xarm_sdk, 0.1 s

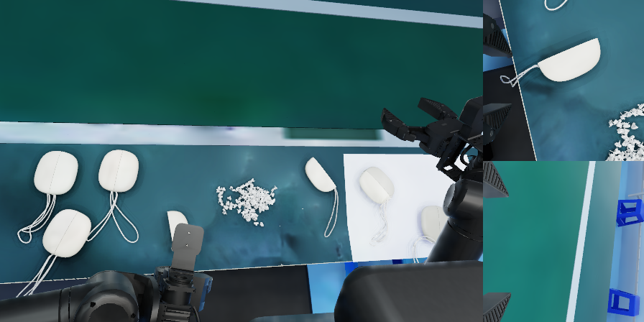R 488 -337 171, 80 23 -56, 28 -96 0, 108. L 111 186 71, 10 -1 -99, -23 -97 -1, 59. Camera 149 202 844, 27 -19 -94, -5 -98 19
right.set_servo_cartesian([488.5, -337.3, 170.7, 179.5, -56.0, 16.8])
right.set_gripper_position(850)
left.set_servo_cartesian([110.5, 185.6, 70.7, -179.5, -5.8, -13.4])
left.set_gripper_position(466)

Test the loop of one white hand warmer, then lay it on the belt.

left.set_servo_cartesian([92.1, 187.9, 63.8, -179.8, -5.6, -10.3])
left.set_gripper_position(440)
